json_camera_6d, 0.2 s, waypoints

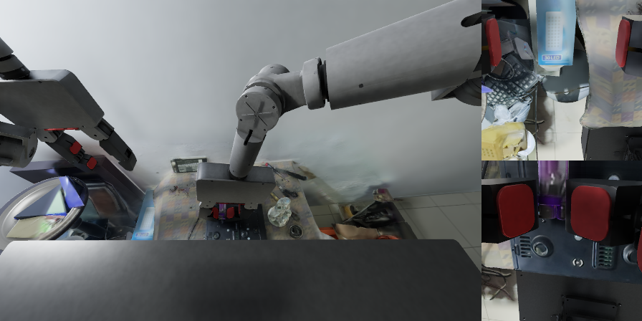R -59 199 579, -18 60 78, 98 8 17, 2. L -428 14 538, 1 62 78, 100 -1 0, 106. Base. Head 0 52. Camera 638, 1 -61 -79
{"right": {"position": [-0.059, 0.199, 0.579], "rotation": [-0.035, -0.793, 0.608, 0.982, 0.084, 0.166], "gripper": 0.002}, "left": {"position": [-0.428, 0.014, 0.538], "rotation": [-0.007, -0.784, 0.620, 1.000, -0.011, -0.002], "gripper": 0.106}, "base": [0.000, 0.000, 0.000], "head": [0.000, 0.906]}

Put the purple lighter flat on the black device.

{"right": {"position": [-0.059, 0.202, 0.583], "rotation": [-0.034, -0.794, 0.608, 0.983, 0.084, 0.165], "gripper": 0.000}, "left": {"position": [-0.428, 0.014, 0.538], "rotation": [-0.005, -0.783, 0.622, 1.000, -0.009, -0.003], "gripper": 0.106}, "base": [0.000, 0.000, 0.000], "head": [0.000, 0.905]}
